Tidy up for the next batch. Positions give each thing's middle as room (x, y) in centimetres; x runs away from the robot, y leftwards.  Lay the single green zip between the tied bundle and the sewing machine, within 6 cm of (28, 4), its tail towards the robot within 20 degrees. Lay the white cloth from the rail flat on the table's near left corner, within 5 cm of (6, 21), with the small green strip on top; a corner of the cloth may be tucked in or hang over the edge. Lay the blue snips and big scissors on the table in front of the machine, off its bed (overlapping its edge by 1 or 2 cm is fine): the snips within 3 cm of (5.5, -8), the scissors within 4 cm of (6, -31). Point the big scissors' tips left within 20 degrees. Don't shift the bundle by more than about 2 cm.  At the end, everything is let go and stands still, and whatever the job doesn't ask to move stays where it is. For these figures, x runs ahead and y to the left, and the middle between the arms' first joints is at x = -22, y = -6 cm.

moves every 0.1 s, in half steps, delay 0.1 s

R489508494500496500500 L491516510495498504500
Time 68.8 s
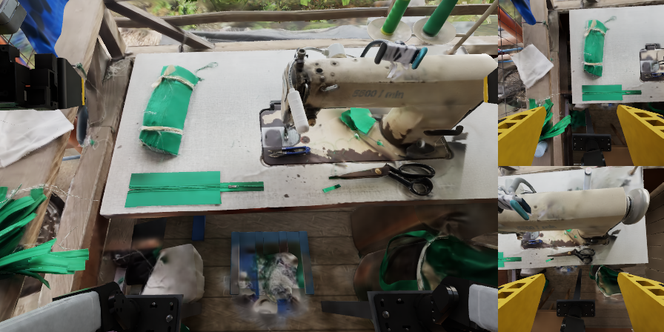C562 R599570316498589546600502501093 L431570313497588547600501504093

R477514490497492499500 L482534520488496509500
R458526480497484499492 L469556531482496515495
R444526470501478497492 L462570540479494523495
R444522466503478497495 L462566540482496526500
R442520466505476496500 L459558539484496530500
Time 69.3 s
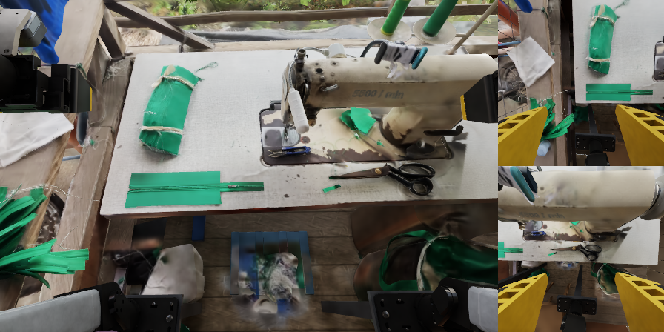C562 R590577312492591540599504512086 L427581318491593536600508506089

R440524467505476496500 L455554539486494531500
R436534467504474494500 L455556539485496534500
R457522476505482496500 L464542529487496528500
R457520478505486496492 L466540528488496530495
R453522477505484496492 L464540529489496532495
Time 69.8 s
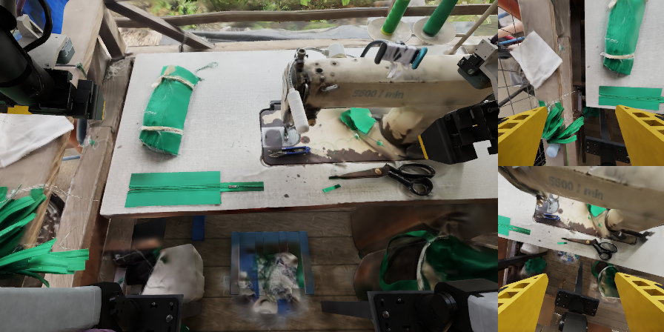C562 R579584306486592537595502530084 L422591324477593527597522506088

R439532468505478496500 L460550530486496535500
R457522476506486498500 L466540524487496528500
R458520480506488498500 L466538524488496530500
R452524482506488498500 L464536524489496532500
R441534473503482497500 L461546528486496535500
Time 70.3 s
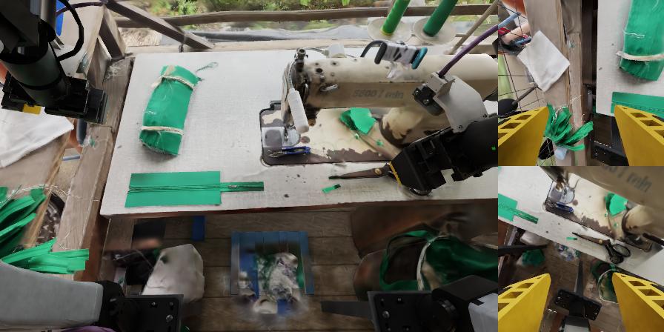C562 R567591300483593533589501545079 L417599329463591520593537505085

R458524480506488498500 L469538520487496528500
R459520483506490500492 L467538519488496530495
R452522482508488499492 L467534519489494534495
R437532475506482498500 L464542524486494537500
R455524483504488499500 L470536518486494531500
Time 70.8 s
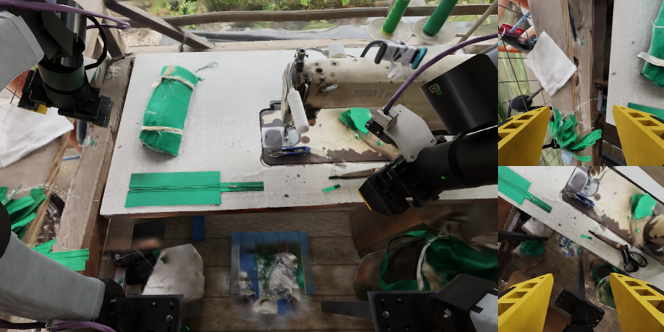C562 R555598294480594528580499560071 L412607334449585514586551503081

R455524489504490499500 L468536517489492532500
R447532490503488497500 L466532517490492536500
R433546481502480495500 L464538522490490540500
R450536487500486496500 L472532515491492533500
R450532493503488497492 L472528515493492533494
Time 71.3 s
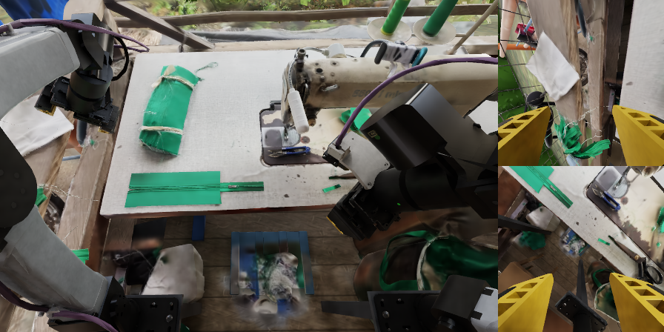C562 R544605288478595524569498572071 L407617339436576506576565500081

R443532496503486497492 L470518518496490534494
R431542488502480495500 L467526521495490536500
R448536492502486495500 L474520516494492530500
R448534498503484497500 L479504519498494529500
R441534503503482497500 L482488520503494525500
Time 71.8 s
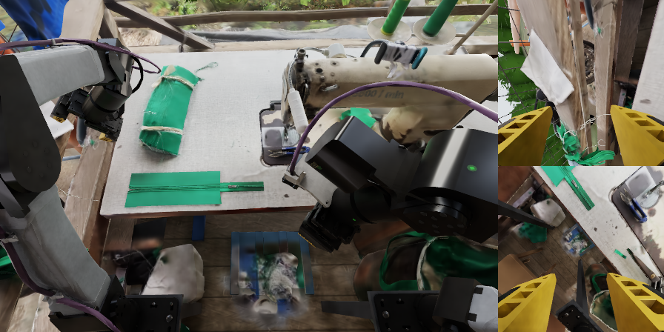C562 R532612285478596519559497581064 L403626341426567499567574497075

R426542502502476493500 L483490522503494525500
R439528502502478495500 L486492518502494521500
R431516516504476500492 L488492513501496519495
R422508525505472502492 L489488511502496516495
R409518530503466501500 L491486510502496516500
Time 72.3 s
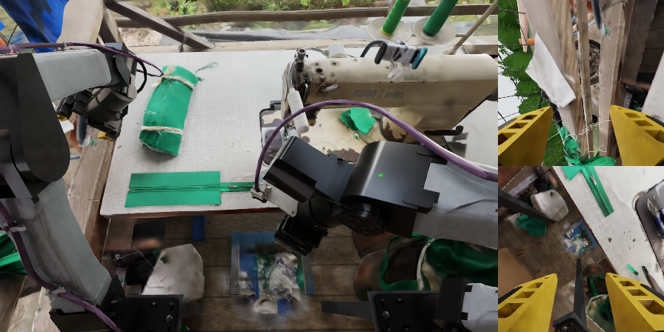C562 R522621285482597515549496587059 L401627343421561498562579498072

R430516518503470501500 L493488509501496515500
R437516526500468500500 L493490509501496513500
R436514533498466501500 L495488508501498513500
R424522548496462501500 L495486508502498510500
R447520535496470500500 L497486508502498510500
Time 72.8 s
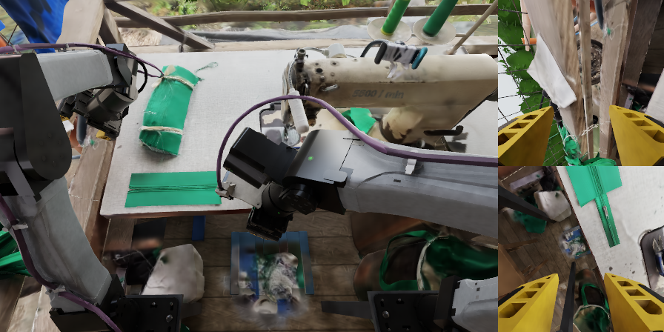C562 R507627292481598511530495595057 L401627344420560498560580499071

R456520542496470500492 L496486506500498511500
R456518549496468500492 L497488503499498509500
R453522556494466500500 L497494499498498505500
R469524542492470497500 L498498494
R479524529490472497500 L499500492
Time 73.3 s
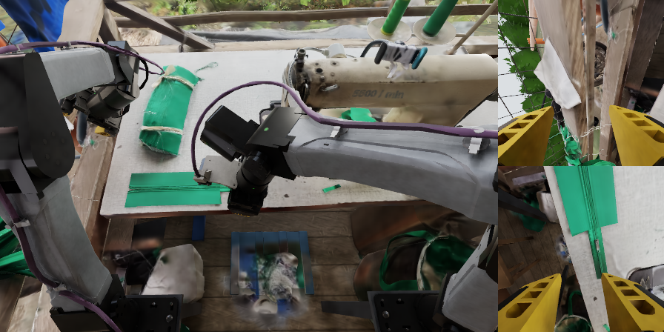C562 R499632303479597509517495598050 L400626345417556499556583502071

R484518521490474497500 L500500494
R490516519490478495500 L500500496
R495516515490480495500
R499516509489484494500
R501514504489486494500
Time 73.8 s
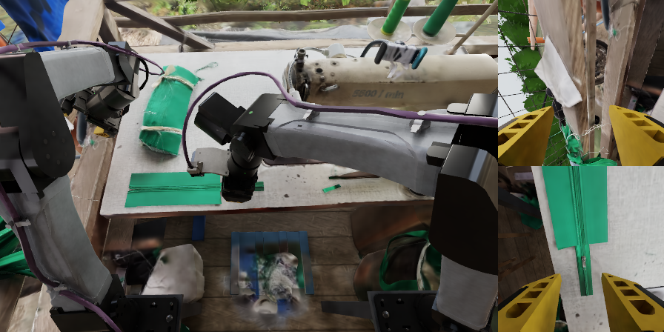C562 R494635310478597505504496600050 L400625345417556497556583500071

R504512499489488494500
R506512498489490494492
R504512500489490494492
R503514503489490494500
R505514502490492495500
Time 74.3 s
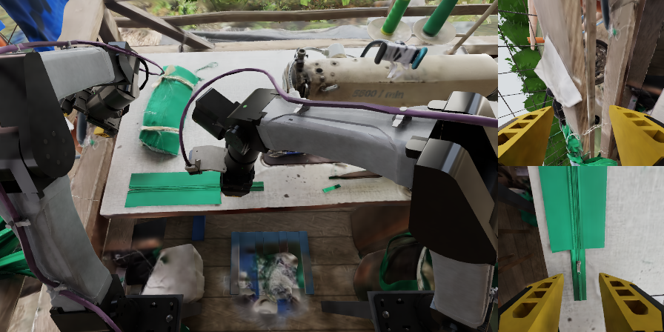C562 R492636312478598504499496600043 L400625345417556497556583500071

R509510495490494495500
R511508489490496495500
R508508488490496495500
R509508490490496495500
R508508488490496495500
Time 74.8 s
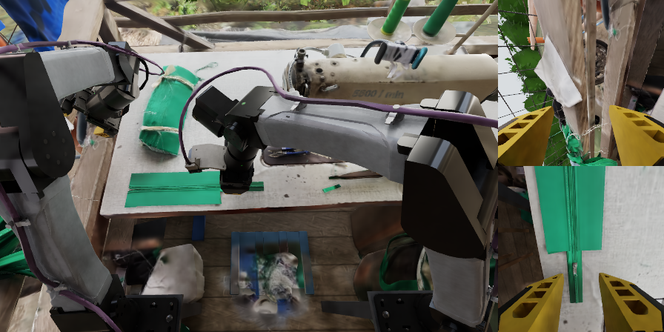C562 R492637313478598503497497600043 L400625345417556497556583500071

R509506490492498495500
R508504493494498496500
R505502496
hold
hold
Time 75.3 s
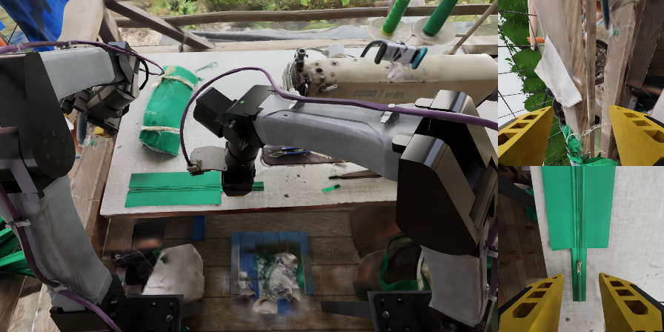C562 R493638312481598498496501600043 L400625345417556497556583500071

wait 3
R496520495 L487504499
R495536491 L475508497
R495538491 L476508498
R496546491 L466510496500502500495
R498544494 L464514495500502500495
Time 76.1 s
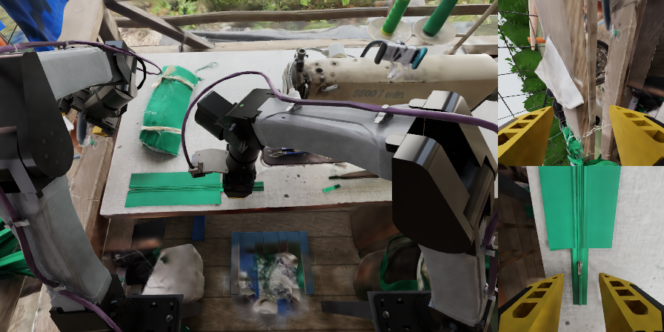C562 R494640312482598497496502600043 L398625345417556498556583501070

R496542495 L465516492
R494532496 L476510492
R494528496 L479508495500502500493
R494532496 L481506494500502500493
R494536496 L478508493
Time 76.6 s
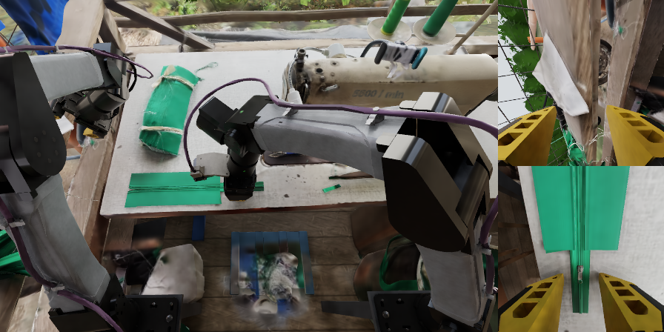C562 R494643311482598497496502600042 L393627345417556497556583500062

R494540496 L477508491
R494540496 L479510491499502498488
R494540496 L484508491499502498488
R494540496 L488508492499502498477
R494540496 L489506494501502497483
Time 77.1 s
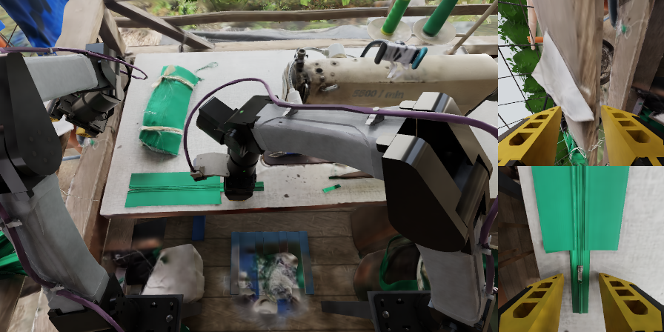C562 R494643311482598497496502600042 L390627344417555497556583500045

R494540496503504501460 L491506493501502497460
R494540496503504501460 L493506492501502497467
R500538489500502500477 L495506491500502500487
R504538488497502499477 L496506491500502500492
R504538488497502497477 L495504491499502498492
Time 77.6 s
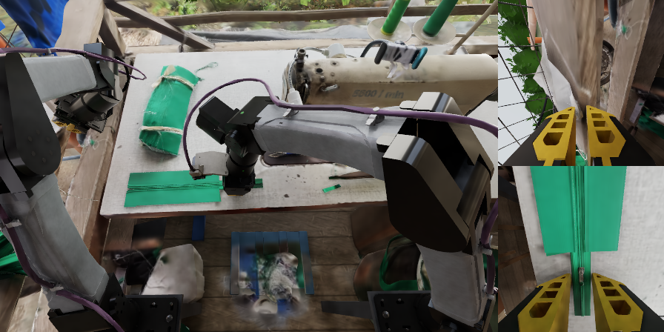C562 R493643313480598499496500600024 L390628345417555497555583500009

R504538488 L496504491499502498492
R504538488 L499502492
R504538488 L499502492
R504538488 L500502494
R504538488 L500502494
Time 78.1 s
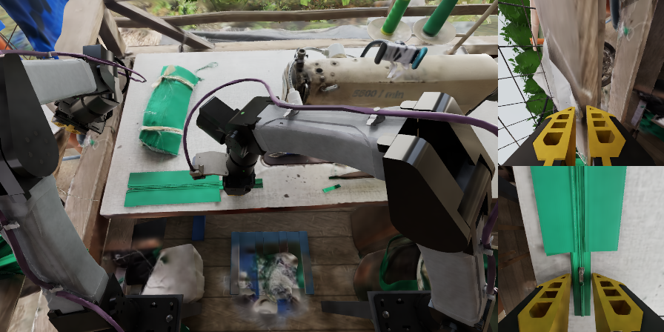C562 R493643313479598500496500600024 L389628345416554499554584500009

R504538488 L502502495
R504538488 L502502495
R503538486 L502502495
R503538486 L503502497
R504538488 L503502497
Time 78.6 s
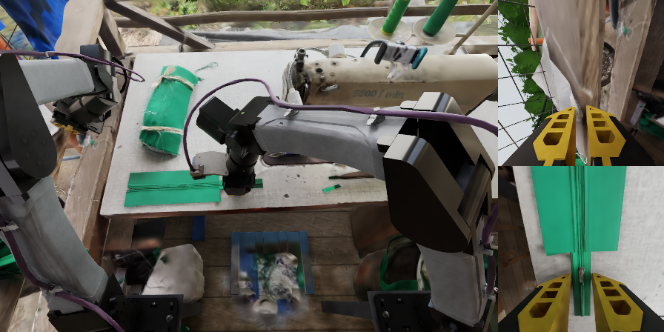C562 R493643313479598500496500600024 L389628344417555499555583501009

R504538488 L503502497
R504538488 L503502497
R504538488 L503502497
R503538486 L503502497
R503538486 L503502497
R504538488 L503502497
R504538488
R504538488
R504538488
R504538488
R504538488
R502508493497502499490 L512490498499502498492
R501480497500500500490 L520478497499506498492
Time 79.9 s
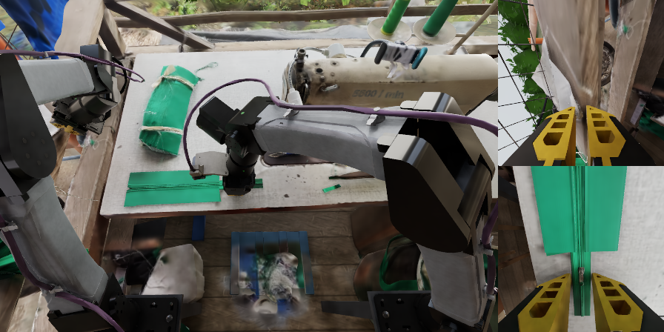C562 R493643313479598500496500600024 L389628344417555498555583500009

R500468500 L523476498499506498492
R509456479501508502490 L533458498504510499492
R521446460503518501490 L546440504507514502492
R534436438503526501490 L548428503510514503492
R539420427506532504490 L541420508513512506492
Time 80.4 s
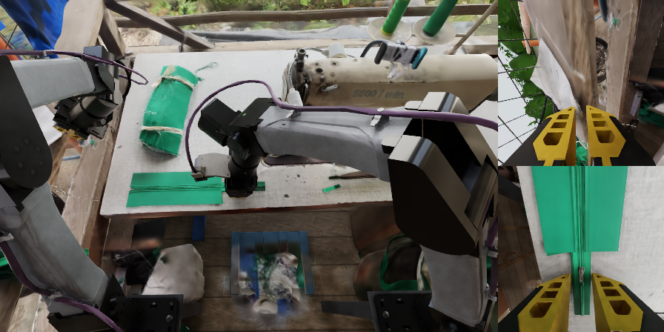C562 R496643309481598498499502600024 L395626339420560499560580492009

R535414433511536506490 L531420508515508507492
R534410444514542508490 L528424500514508508492
R536414450516546509490 L529426498513508506492
R535422457514546510490 L529430498514508508492
R540428455514552510490 L531426490515508505492
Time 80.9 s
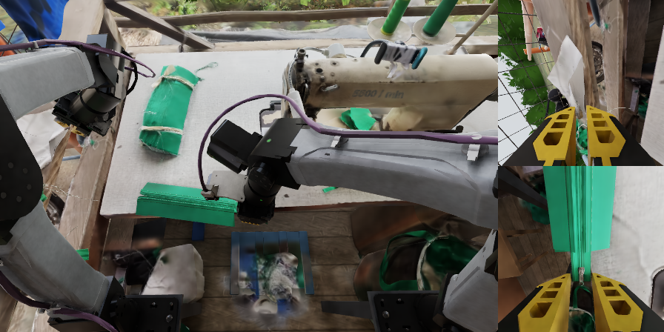C562 R504634293483599500517503599024 L403617336422563504562578487009

R545430455514556510490 L535426480515510505492
R534442472514546508490 L525436488515506505492
R530448482514548510490 L525440482517508504492
R532454490514554510490 L527446475516510502492
R537462497514560508490 L531452458515514499492
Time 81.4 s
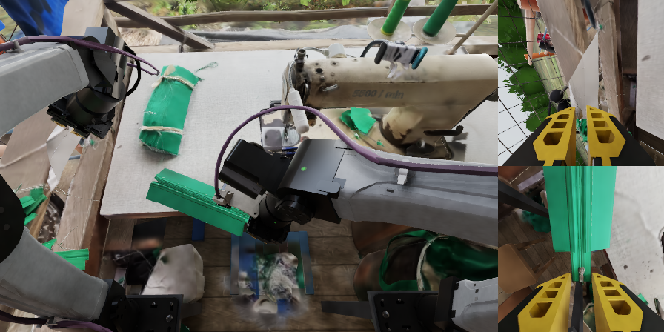C562 R511628284483598507543501590024 L410610328425566508564575482009

R527458509515562511490 L535448457516516498492
R510464532515564511490 L529454463516516498492
R501470547515564511490 L523462472515516499492
R485474568517564511490 L514472492511512502492
R466476586517562511490 L506474511513508506492
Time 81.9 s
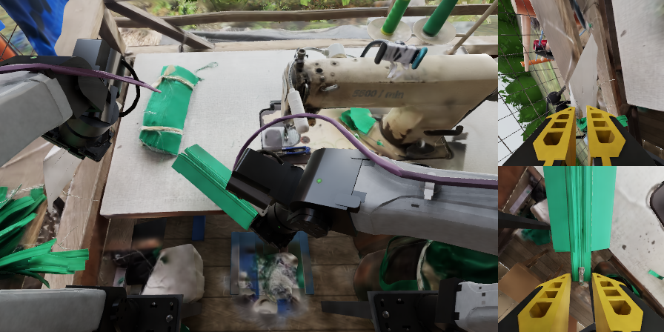C562 R513626285485598514568500574024 L416607316430570515566571477009

R469478580514550510490 L500474523514504508492
R467480581514546510490 L498474524515502507492
R464480584514544510490 L497472527516502509492
R456480592515544511490 L497472527516500509492
R459488595512544510490 L497472525518500508492
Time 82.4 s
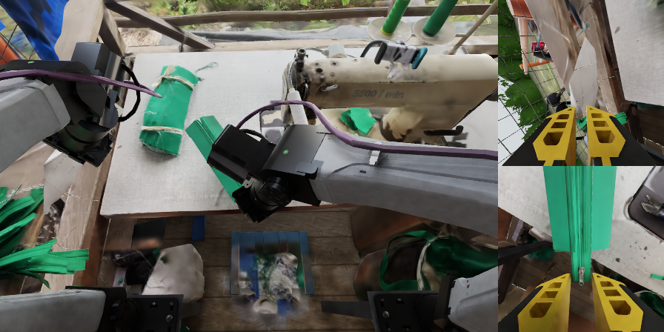C562 R506627297487597519585501553024 L417607315431571516567570474009

R463492593512544510490 L493472522516500509492
R460494597512544510490 L493474520515498507492
R474488572512534508490 L493478515511498506492
R478492571512534508490 L496486512508498503492
R476496578512534508490 L499490509
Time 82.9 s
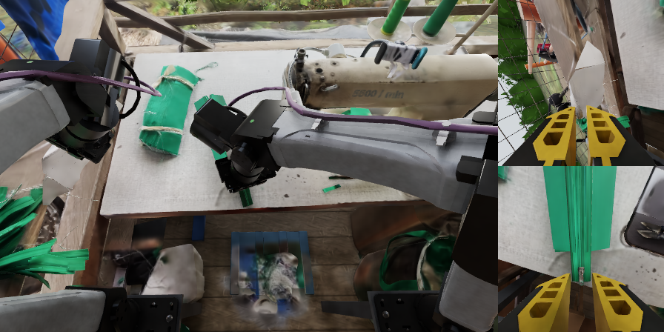C562 R498632311488597522594504534024 L416605317429568519564573478009

R467502592512538510490 L501492508
R479498574511532506490 L502496506
R483500573511534506490
R478500577510536509490
R471506588511538511490
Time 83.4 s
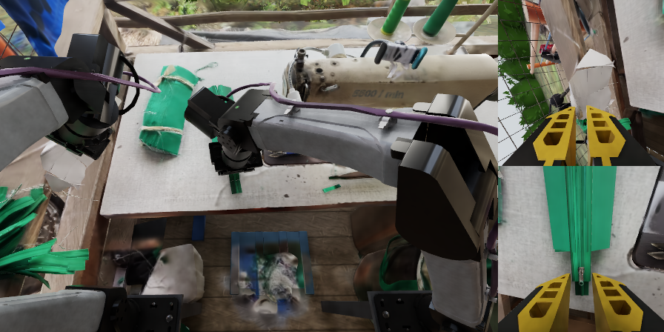C562 R492637323487596524598509519024 L416603318429567521564574479009

R478514590510540509490
R483516584509538507490
R488506564508532505490
R496494546508526503490
R507490529508518499490
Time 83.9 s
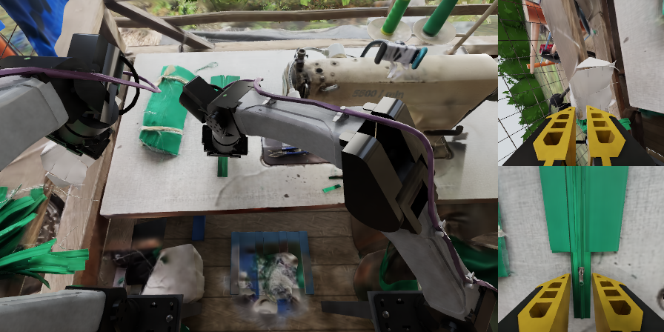C562 R486643337485595527599515501024 L416603318429567521564574480009

R510488522508514499490
R512488519507512497521
R512488519507510497521
R513490518507510497518
R515492516507510495500
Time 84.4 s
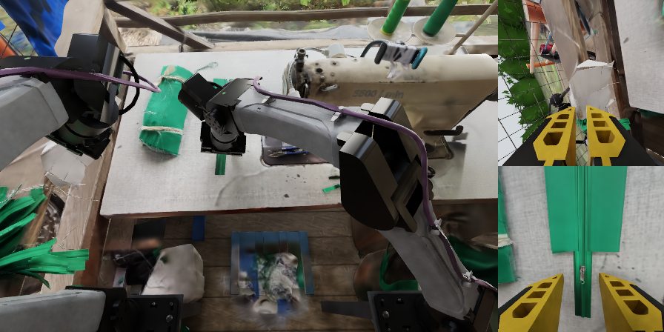C562 R485642338484595528599517498043 L416603318429567521564574480009

R512492515507508495500
R508492510505506496500
R502492506
R499494503
R497470499505500507500
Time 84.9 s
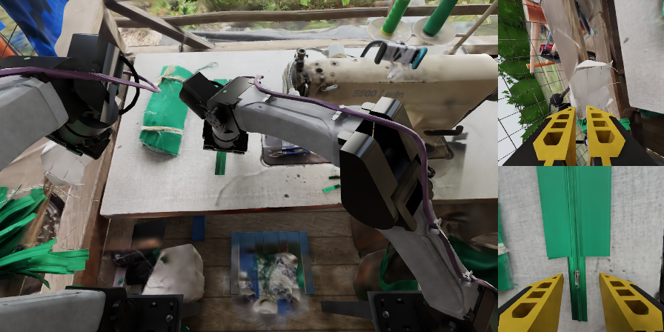C562 R487642340488594531599514495043 L416603318429567521564574480009

R495446493508500510500
R495422481512498515500
R493394471516498520500
R487374466518498525500
R471364464522498530500
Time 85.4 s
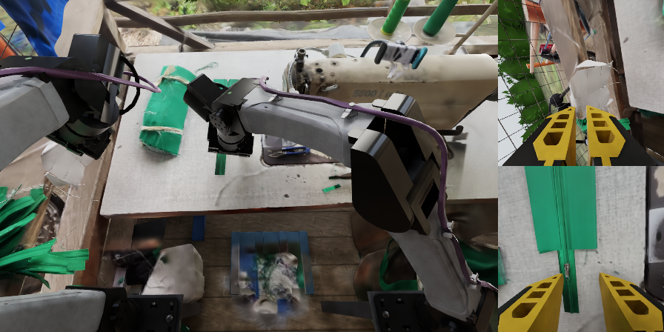C562 R491639337490595531599513493043 L416603318429567521564574480009

R483386451527498520500
R504412437531498508500
R522432429533498498500 L509508496500502500492
R529434431536500495500 L519516495
R532430439539500496500 L526522490500504500492
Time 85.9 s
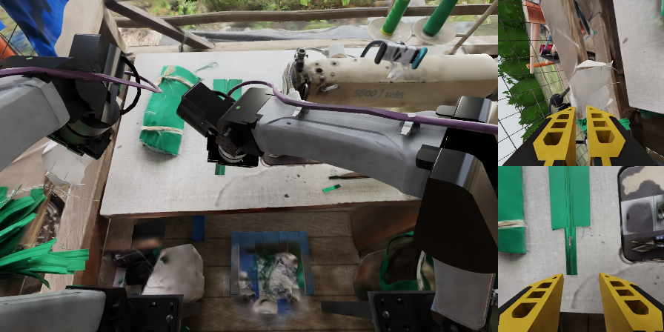C562 R493628324490591541599513497043 L417603319429567521564574480009

R518432463533502502500 L518522485
R525436465535502502500 L519534476497500503492
R534442459537502501500 L523544472497500503492
R548448441537500497500 L532550471496502506492
R530446454532498501500 L520536475498500507492
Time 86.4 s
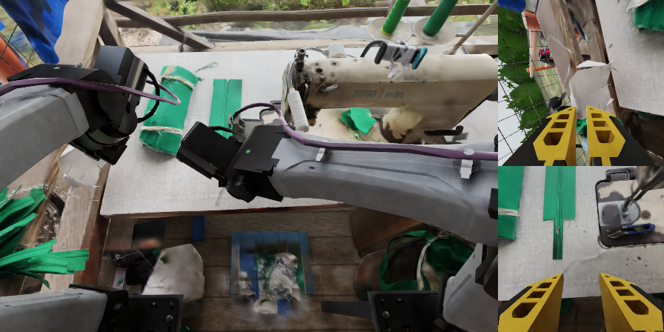C562 R501625313498583555600502499043 L424607318431568524564574477009

R535448463534500504500 L515536477501498508492
R549458466536502505500 L514542475501496508492
R569466457537502501500 L522550473499498509492
R547464465532500505500 L513542478501496508492
R547468482531500509500 L515538477503496507492
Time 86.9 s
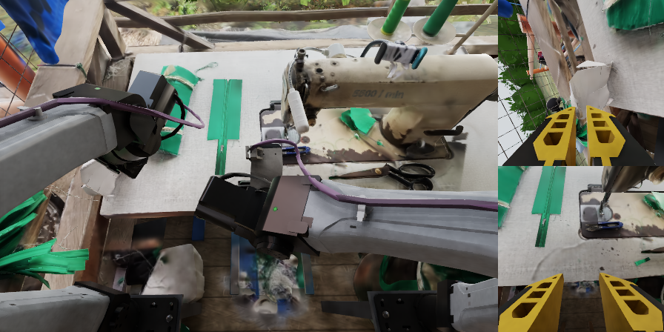C562 R512623303504573568600494502043 L430614315430567526562574475009

R559478497533502513500 L517538477502498506492
R580488495534502511500 L524544474
R552482497530500512500 L512538476
R542482510528498513500 L513536473500500504492
R543490522527498515500 L516538470499502503492
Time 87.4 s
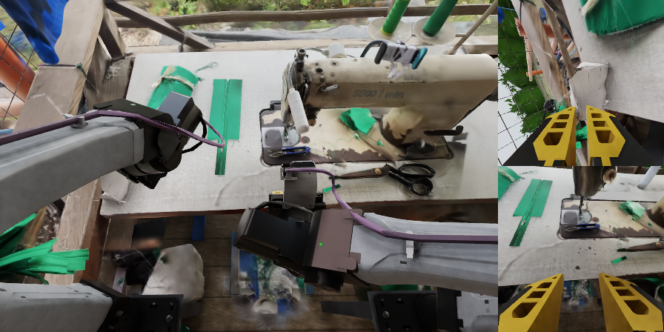C562 R526625300506563578600492499043 L437620313431567528562574475009

R564500527528498511500 L525542465498506501492
R546492525523498510500 L516536470
R540490532524496512500 L518540468496504501492
R538494537525496514500 L521542466496506500492
R557504543524496512500 L528548461494510500492
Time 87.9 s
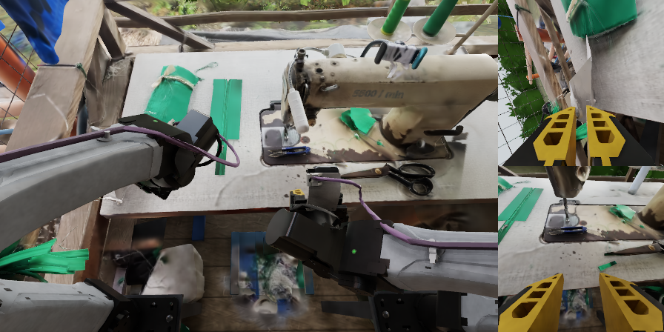C562 R538630304506555583600493497043 L443624311433567532561575473009

R535494536521496511500 L517540466494506500492
R525488538523494515505 L519544461495514498492
R523490543523492517505 L525550452495522498492
R526496535520492514500 L523544453495522498492
R514498527515490511500 L524534457496530495492
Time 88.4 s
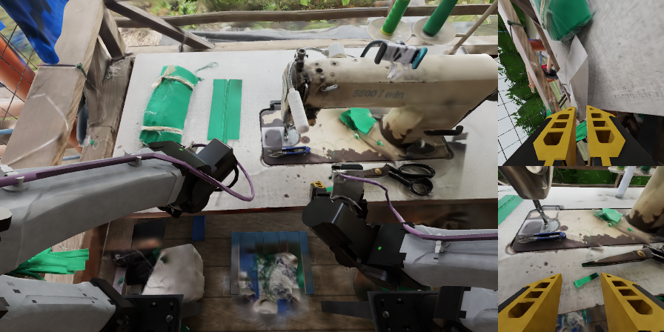C562 R551636311510548587599494492047 L450631305436567538556574463009

R493490522516486513500 L523528459499536492492
R487484516513486512500 L522528455495548491492
R488484509510488509500 L520526458493550492492
R484482504508488510500 L511520472493538494492
R487486501505490509500 L509520477492540497492
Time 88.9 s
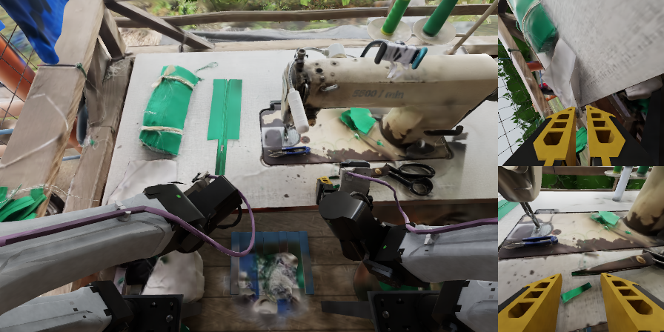C562 R554637314508544589600496493047 L456636297451570551549571449009

R490490497505490507500 L507522478490544497492
R492492497504490505500 L503520480491538499492
R493490498504492505500 L501518487491542499492
R492488501504496505500 L502518493491548499492
R493488503504498505500 L494520496491552499492
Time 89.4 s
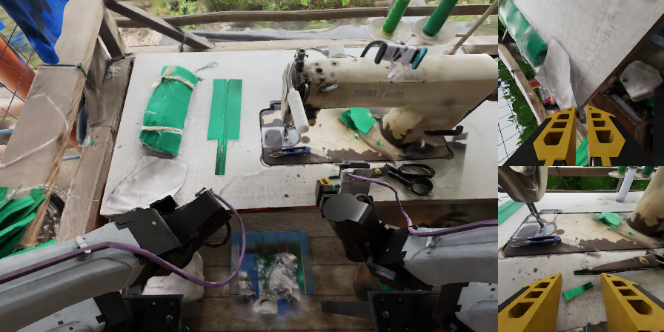C562 R553637314504543590600497497047 L457637295465573559537568437009

R496490501 L491518504491552499492
R496492501 L494516507492546501492
R500494500 L498516507492546501492
L503516507494546500492
L504516505496538500492
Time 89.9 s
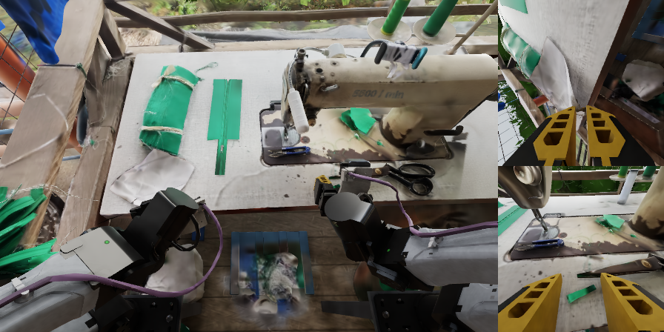C562 R552635314502542591600499498047 L454638296480576562523565428009

L508514503497532499492
L511514500497524499492
L508512499499516498492
L507512497501512497492
L504512499503508497492
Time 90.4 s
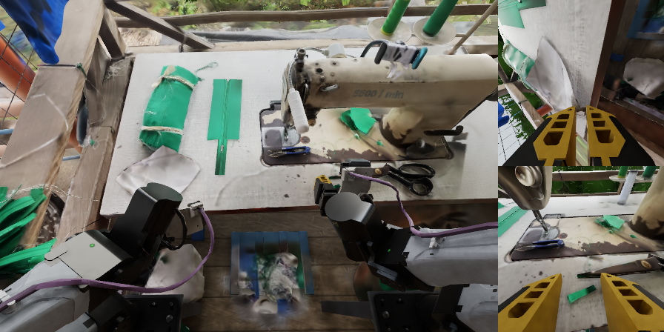C562 R552635314502542591600499498047 L454639297487578562513563423009

L503510497503506497492
L502508499
hold
hold
hold
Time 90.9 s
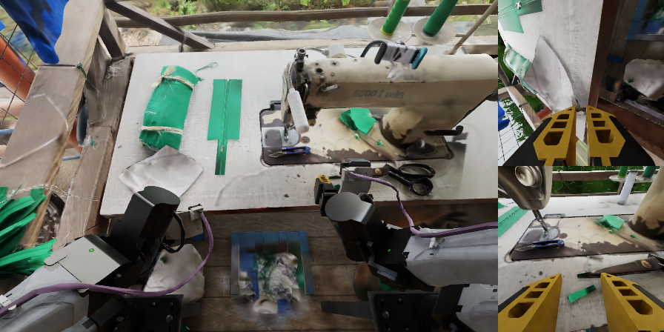C562 R552635314502542591600499498047 L455640296489577563511564424009

hold
hold
hold
R499504498498496501500 L499500498500500500540
R499504496498490501500 L499500498500500500540
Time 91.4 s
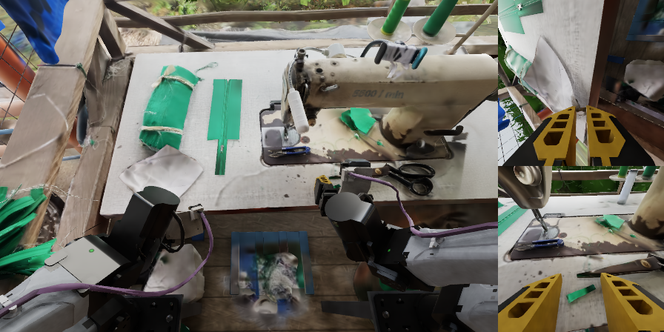C562 R553635314502542591600499498047 L455640296490577563511564424015

R493506494498480501500 L499500498498500501539
R487500494499474503500 L499502498498500501514
R480494497502470506500 L499502498498500501507
R472486500504470509500
R472500504506476511500 L501492485
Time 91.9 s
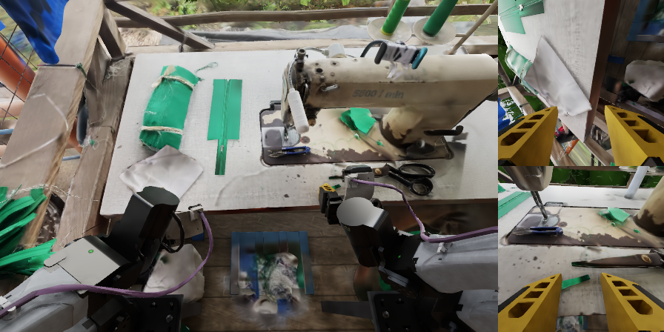C562 R555639311495547588600495508047 L455640297490577563511564424060

R473512508508484510500 L503482473
R478526509507490508500 L502460465494502496500
R480528510507492508500 L499442464490504491500
R485526506505494507500 L498422473483506483500
R492532501500494500500 L502416478474512478500
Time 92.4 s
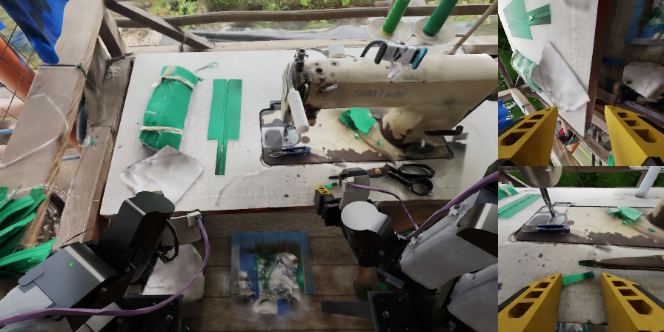C562 R552642312488542590599501513047 L456634293495577564512564424060

R496530495496494495500 L518442491470512477500
R500530494493492492500 L542470499467516476500
R501530491490492491500 L569490512468516472500
R503532490489494489500 L580486530469510465500
R505532490489494489500 L568474532481504467500
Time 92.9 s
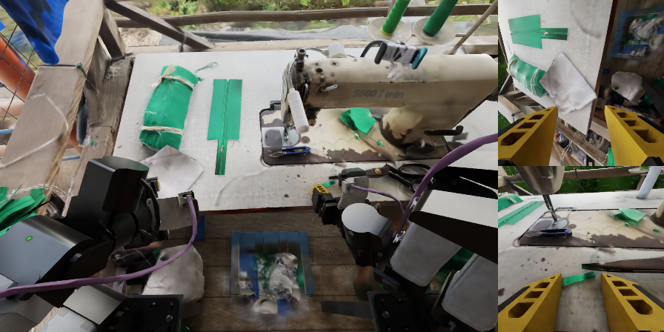C562 R551642313486539591599504513047 L460626294508586550517549414060

R505532490489494489460 L574464547489496459500
R505530490489494489460 L580462553491494454500
R509532490489496487472 L573462551495492459500
R509532490489498487493 L578464558494490457505
R509530490489498489500 L583466560495490453505
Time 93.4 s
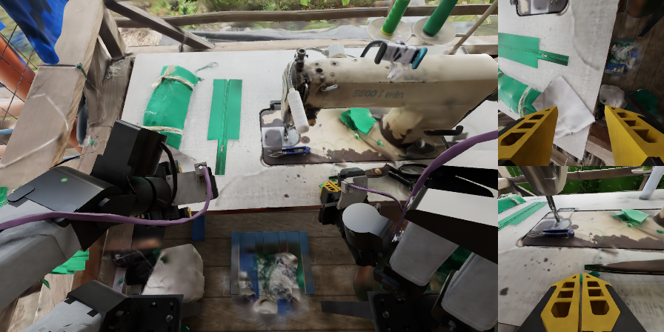C562 R550642313484538591599504515000 L471625301524589539525533409061

R509530490489498489500 L577468556494492457500
R509530490489498489500 L583470560497490454500
R509530490489498489500 L586470563499490453500
R509530490489498489500 L583472560500490455500
R509530490489498489500 L587474565502490454500
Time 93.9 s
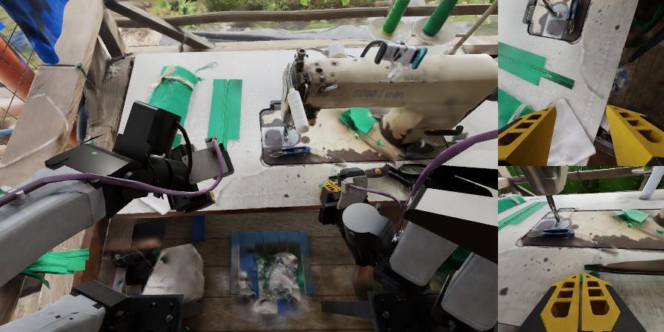C562 R550642313484538591599504515000 L482626309539585535537520409064

R509530490489498489500 L595476569503490452500
R509530490489498489500 L594476567504492454500
R509530490489498489500 L597480570507492452500
R509530490489498489500 L599482574511492451500
R509530490489498489500 L598484572514492452500
